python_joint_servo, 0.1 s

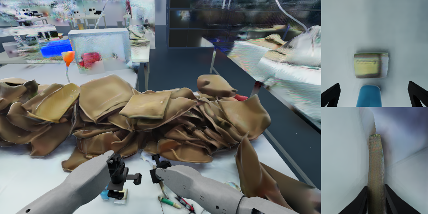R joints -42 -13 72 61 -79 -38 -35, 655 68 19, 42 16 -90, 34 -94 0, 22. L joints 29 44 -50 -89 -32 30 78, 547 242 92, 1 -4 -100, -100 5 -1, 86. Torso joints -249. Base. Camera 153 59 840, 82 -1 -58, -1 -100 0
right.servo_j([-0.741, -0.227, 1.260, 1.072, -1.375, -0.670, -0.603])
right.gripper.move(0.022)
left.servo_j([0.514, 0.762, -0.867, -1.554, -0.566, 0.517, 1.360])
left.gripper.move(0.086)
torso.move(-0.249)
base.move(0.000, 0.000, 0.000)

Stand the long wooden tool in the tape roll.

right.servo_j([-0.747, -0.255, 1.226, 1.161, -1.414, -0.710, -0.684])
right.gripper.move(0.005)
left.servo_j([0.456, 0.811, -0.790, -1.660, -0.474, 0.568, 1.347])
left.gripper.move(0.087)
base.move(0.000, 0.000, -0.003)
